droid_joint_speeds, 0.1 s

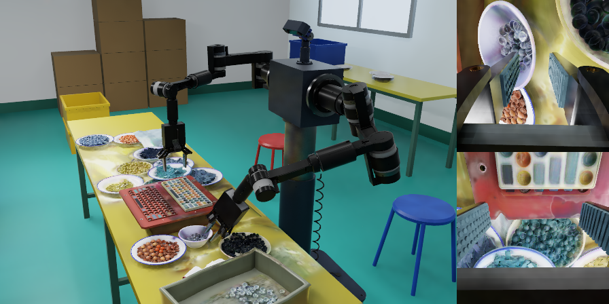R joints -2 91 -34 89 89 -61, 530 -145 144, 0 -1 -100, 99 12 0, 83. L joints 20 20 -85 65 -49 -30, 519 329 74, 29 -48 -83, -40 73 -56, 31. Camera 945 1677 899, -32 -88 -34, -94 34 0

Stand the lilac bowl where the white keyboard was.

[0.00, 0.00, 0.00, 0.00, 0.00, 0.00, 0.00, -0.03, 0.10, 0.00, 0.26, -0.03, -0.25, 0.62]
